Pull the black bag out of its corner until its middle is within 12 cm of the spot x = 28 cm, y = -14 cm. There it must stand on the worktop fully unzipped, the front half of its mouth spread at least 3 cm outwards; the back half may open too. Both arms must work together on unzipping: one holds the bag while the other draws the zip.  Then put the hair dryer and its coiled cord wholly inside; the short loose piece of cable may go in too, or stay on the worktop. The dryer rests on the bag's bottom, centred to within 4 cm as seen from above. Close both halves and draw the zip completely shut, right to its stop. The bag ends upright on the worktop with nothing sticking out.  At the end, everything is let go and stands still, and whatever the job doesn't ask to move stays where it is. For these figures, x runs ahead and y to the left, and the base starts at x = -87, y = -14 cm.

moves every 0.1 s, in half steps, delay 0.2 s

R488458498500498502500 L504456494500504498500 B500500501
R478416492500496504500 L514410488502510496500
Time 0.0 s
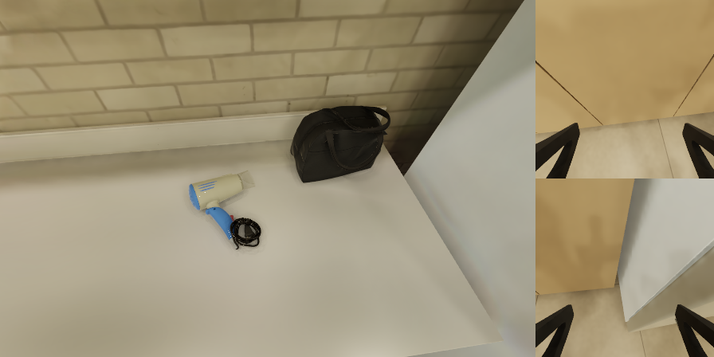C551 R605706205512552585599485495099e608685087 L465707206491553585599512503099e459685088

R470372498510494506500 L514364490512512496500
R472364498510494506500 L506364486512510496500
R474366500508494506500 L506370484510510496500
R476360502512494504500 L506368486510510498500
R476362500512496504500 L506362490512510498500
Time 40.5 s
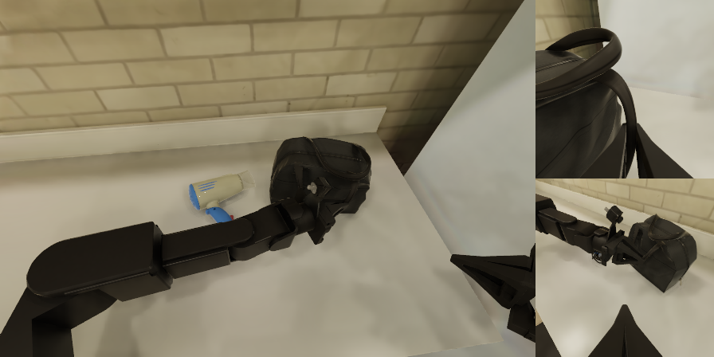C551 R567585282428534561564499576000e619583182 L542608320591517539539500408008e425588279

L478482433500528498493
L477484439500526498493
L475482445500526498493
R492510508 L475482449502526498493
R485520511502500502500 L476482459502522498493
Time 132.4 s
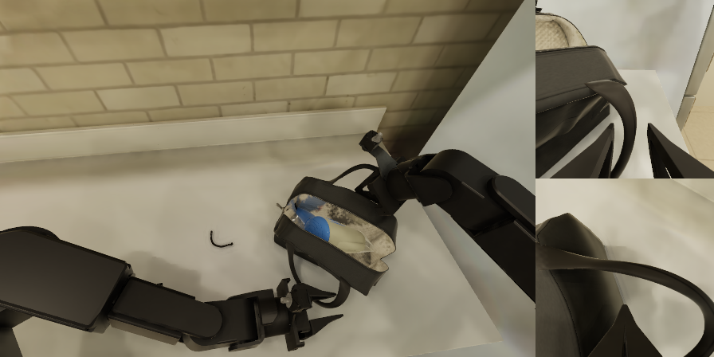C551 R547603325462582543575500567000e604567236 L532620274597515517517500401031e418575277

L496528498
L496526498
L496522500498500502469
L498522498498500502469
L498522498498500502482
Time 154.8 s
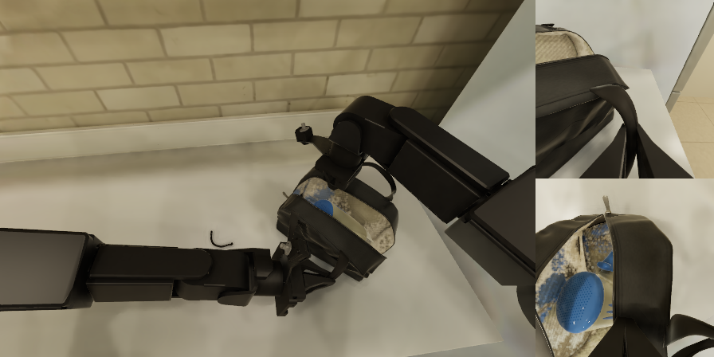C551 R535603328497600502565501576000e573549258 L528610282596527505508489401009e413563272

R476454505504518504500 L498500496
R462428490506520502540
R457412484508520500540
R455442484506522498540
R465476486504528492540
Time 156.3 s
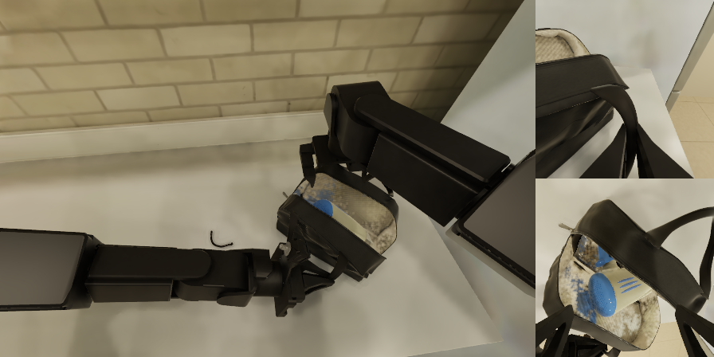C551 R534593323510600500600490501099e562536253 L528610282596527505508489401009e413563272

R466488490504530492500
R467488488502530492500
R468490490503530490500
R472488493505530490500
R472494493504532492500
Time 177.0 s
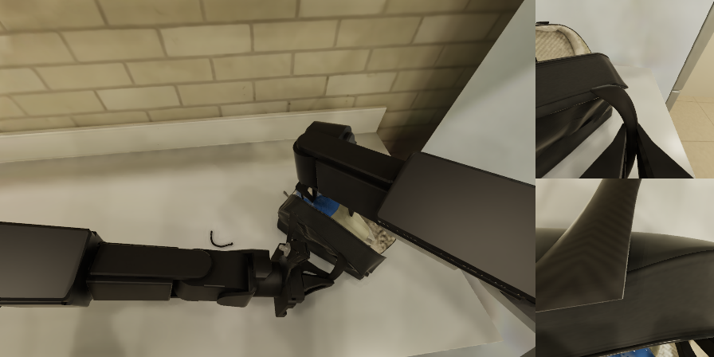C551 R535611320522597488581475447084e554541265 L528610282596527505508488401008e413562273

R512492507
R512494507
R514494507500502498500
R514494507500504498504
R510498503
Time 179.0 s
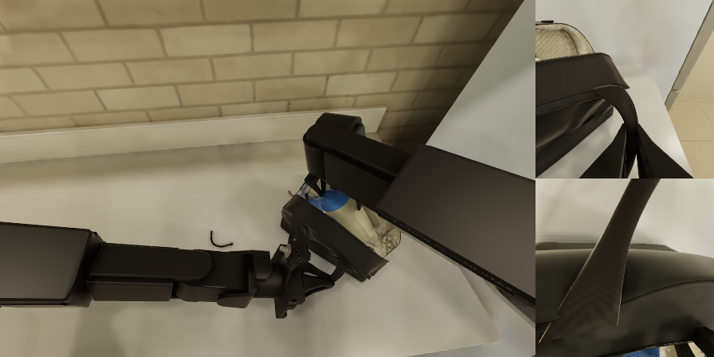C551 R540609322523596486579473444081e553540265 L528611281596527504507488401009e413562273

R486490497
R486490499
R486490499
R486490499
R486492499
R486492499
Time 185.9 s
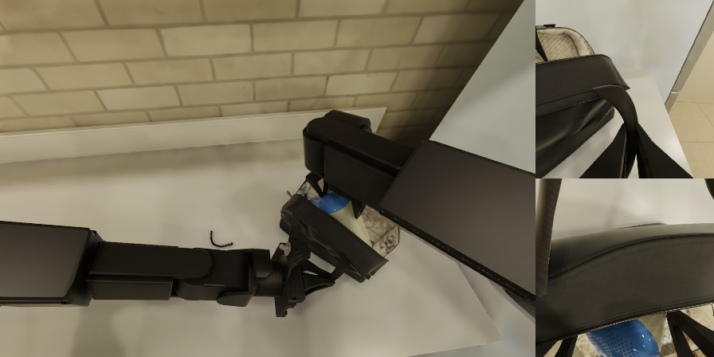C551 R538607318515597482566476429081e553538264 L528610282596527504507488401008e413562273

L503492510
L502494508
L502494508
L502494508
L502494508
L502494508
L502494508
L500494506
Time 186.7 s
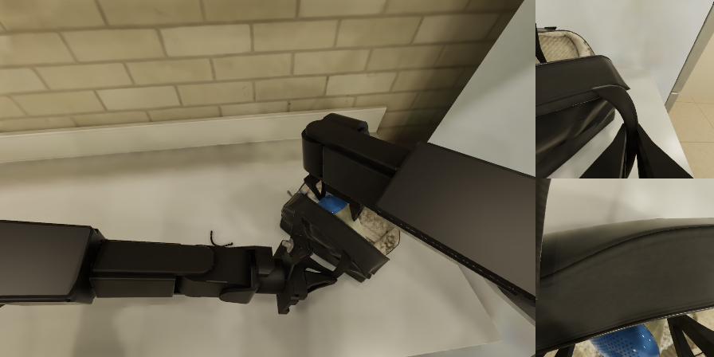C551 R537608317514597480566476429081e553539265 L529609283596526504507488401008e414562274

R498496500 L500494506
L500494504
L500494504
L500494504
L500494504
L498496504
L498496502
hold
hold
R500498500
R500502500
R500504500
R498504500
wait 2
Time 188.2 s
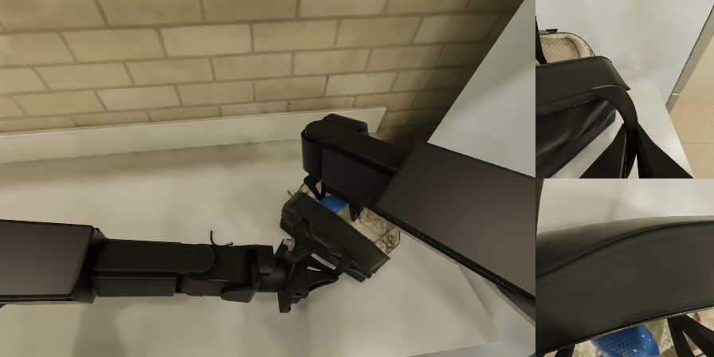C551 R537608317514597480566476429081e553540265 L530609283596526504507488401008e414562274

hold
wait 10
R502502498500500500516
R502502498500500500516
R502502498500500500512
R504490500
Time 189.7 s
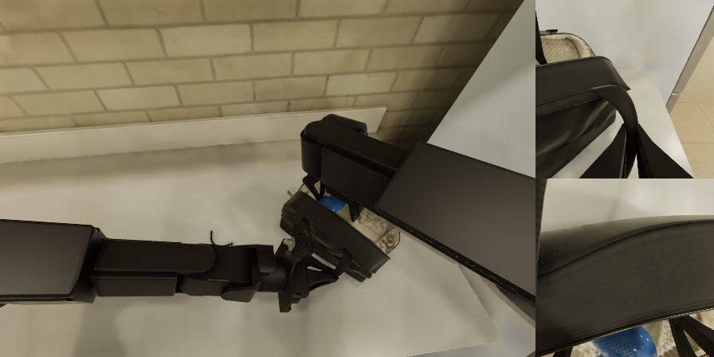C551 R536609317514597480566476429089e553540265 L530609283596526504507488401008e414562274

R502488502
R502490500
R500490500
R500490500
R500490502
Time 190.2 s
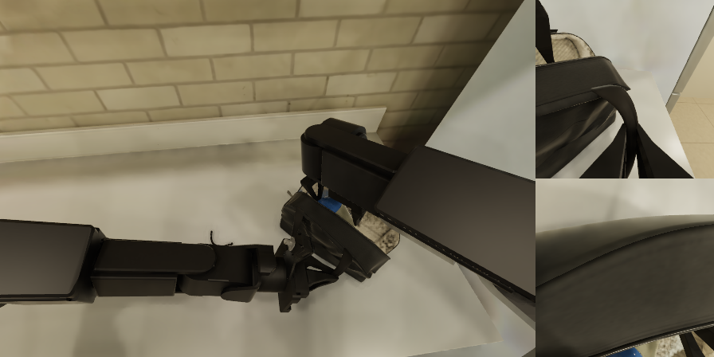C551 R537610317514597479566475429095e554541266 L530609283596526504507488401008e414562274

R498478504502496500500
R496464506504494500500
R495452510506494498500
R493452510508494496500
R488454507510490497500
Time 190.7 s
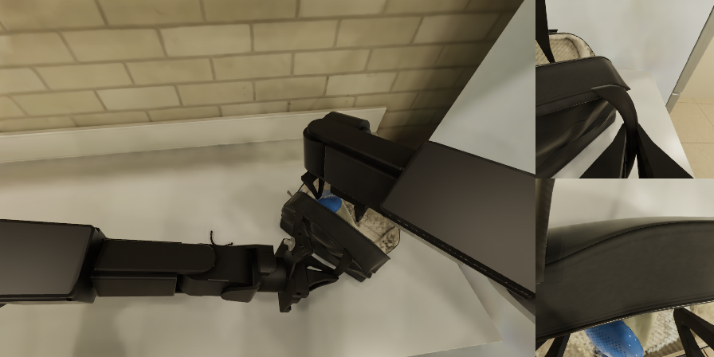C551 R537606317514597482568478431095e554538264 L530609283596526504508488401008e414562274

R482456505512482499500
R482458499514474501500
R482460493516470503500
R491460489516472505500
R493460490516472505500
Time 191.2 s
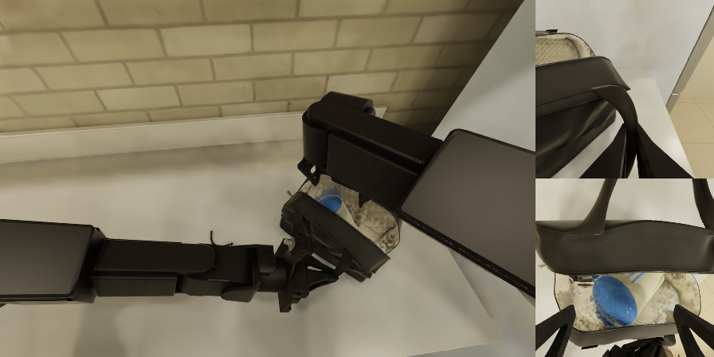C551 R534596319516599494577484439095e554532258 L530609283596526504508488401008e414562274

R492476494508482502500
R494492496502494500500e512502499
Re504506506
R496506498
R500512498
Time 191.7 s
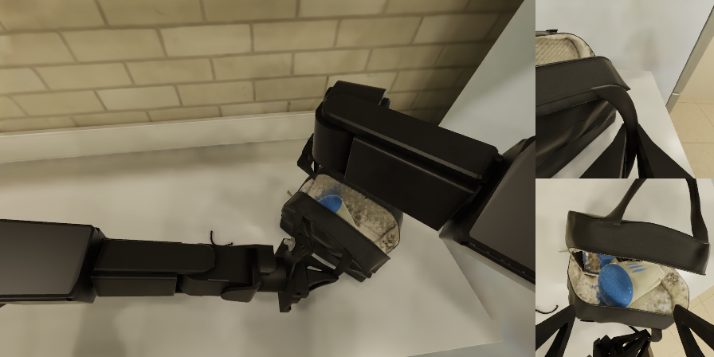C551 R533588318514599507586491450095e561530253 L530609283596526504507488401008e414561274

R500512498
R500508500
hold
hold
hold
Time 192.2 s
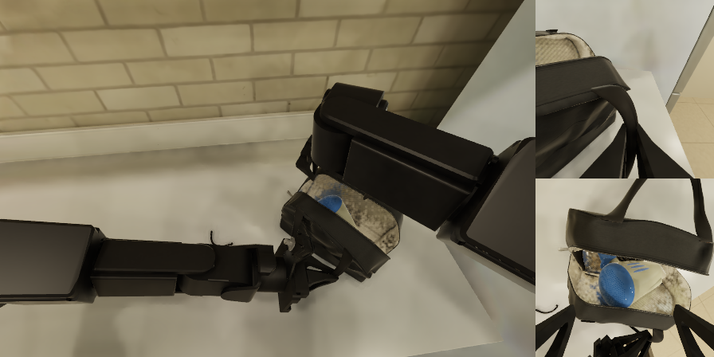C551 R533589318514599506586491450095e562531254 L530609283596526504507488401008e414561274

hold
R510498507506484500460
R519496513512470501460
R529496512514466505460
R525494511514466505460
R521494511514466503460
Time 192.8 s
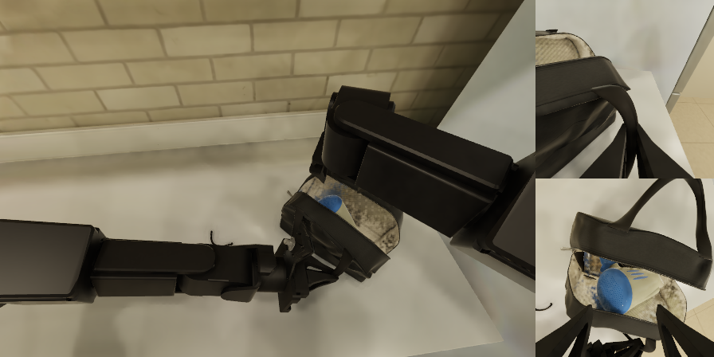C551 R535589319512598512592493462054e567533252 L530609283596526504507488401008e414561274

R519494513514466503470e557528483
R521494513516466503490e559530481
R523498511514466505500
R523496511514466505500
R523494515514468505500
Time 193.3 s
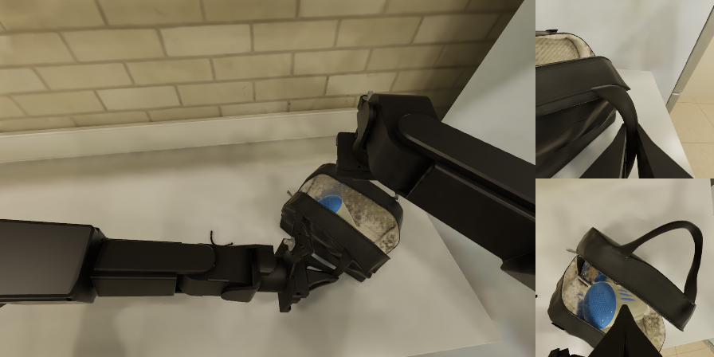C551 R541589323504596528600498493000e581539247 L530609283596526504507488401008e414561274

R525500517514468505500
R527504521514468507500
R531502526516470507500
R536502530516472507500
R535502528514472509500
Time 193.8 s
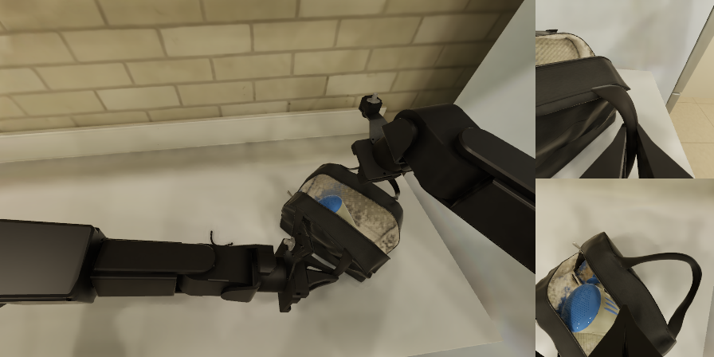C551 R545589326490592537597501524000e592546242 L530609283596526504507488401008e414561274

R534502530514472509500
R538502532516474509500
R540502532516474509500
R538508530514476507500
R536512530512480507500
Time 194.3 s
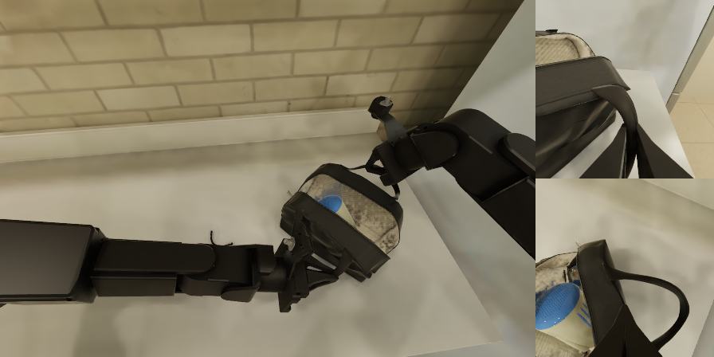C551 R551592332470585543582501557000e598555240 L530609283596526504507488401008e414561274

R525534521506492504500
R521554515
R508560500
R498560494
R483534481e512520495 L506494506
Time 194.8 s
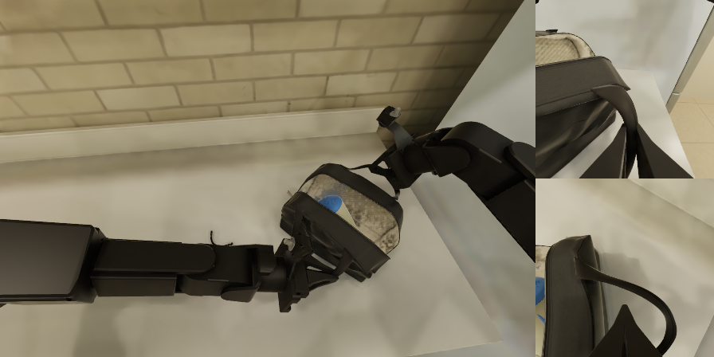C551 R556600337461581545575499566000e600561242 L530609283596526504507488401008e415561274

R475508473e515512487 L511490513
R470486470 L513486521
R471484472 L517486521
R477490481502494498500 L513492517
R479490483 L513492517
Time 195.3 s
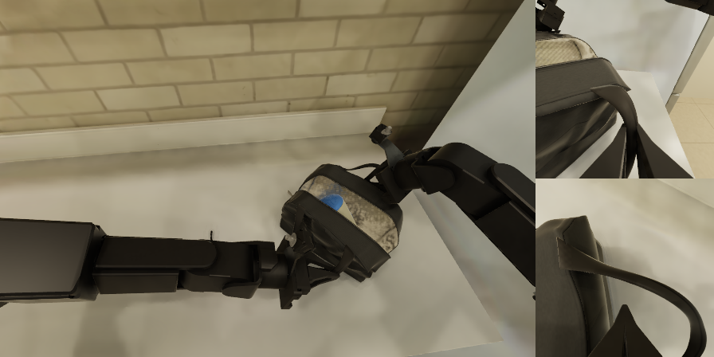C551 R554606333462581545577500564000e603564240 L531607284596526503507488401008e415561274

R481490485 L513492517
R479488483 L513494517
R483492487 L509496513
R485492489 L509498513
R483490487 L511498515
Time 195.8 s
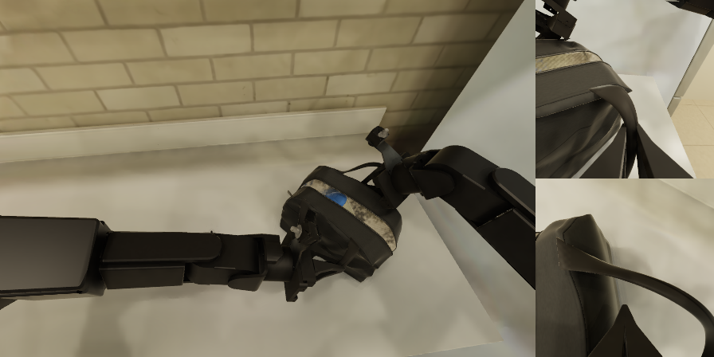C551 R551604330462581545576499565000e604564238 L533606286597525504507488401008e417561274

R481488485 L513498515
R481490485 L511498515
R486492491 L507500510
R490494493 L506502508
R490494493 L504504506
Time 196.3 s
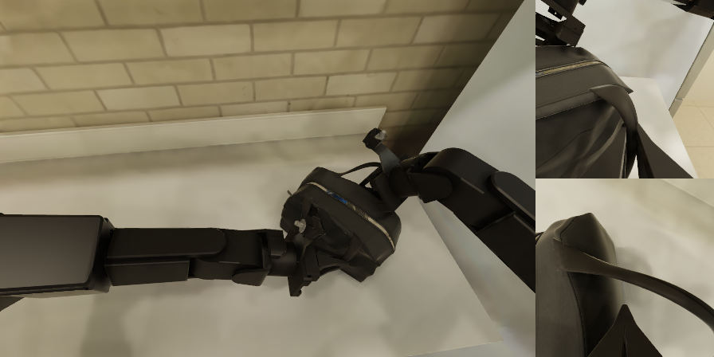C551 R549604328463581545576499565000e604563237 L534604288597525504507488401008e418561274

R490494495 L504504506
R490494495 L504504506
R490494493 L504504506
R490494495 L502504504
R490494495 L500506502
R492496498 L500506502
R494496498 L500506502
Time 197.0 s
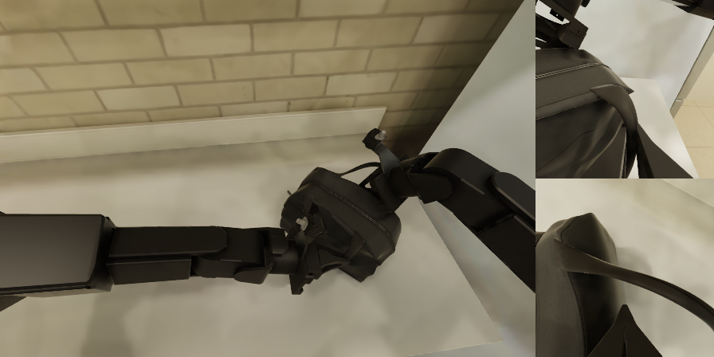C551 R549603327462581545576499565000e604563237 L535604289597525504507488401008e419561274

R498498500 L500506502
R496498500 L500506502
R498496500 L500506502
L500506502
L500504502
L500504502
R510478509 L500506502
R519460519498500500500 L500506502
R519424519494500496500 L500506502
R515396519493500490500
R493388518495498490500
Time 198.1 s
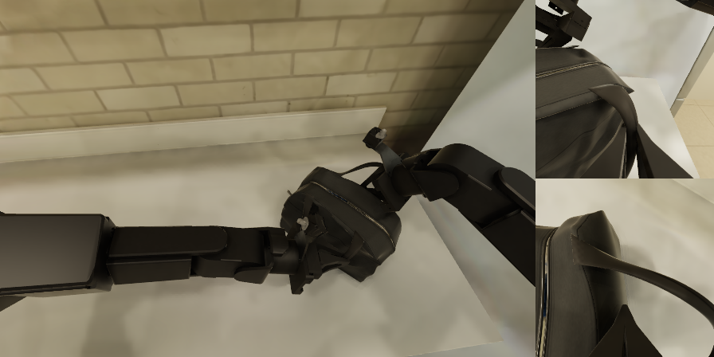C551 R549601326463584540573500569000e603562238 L535604289596526504507489401008e419561274

R481402519493500490500
R459446522491500489500
R443472527492500492500
R433490523491498489500
R459494520494500494500
